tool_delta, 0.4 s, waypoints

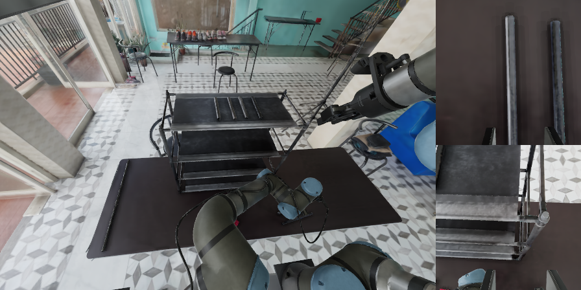R 362 294 371, -7 88 48, 99 0 15, 45. L 493 867 307, 24 97 7, 29 -1 -96, 44. Camera 952, 5 76 65, 100 -6 0

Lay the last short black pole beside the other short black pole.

R501500501500500500501 L480504446501500499501
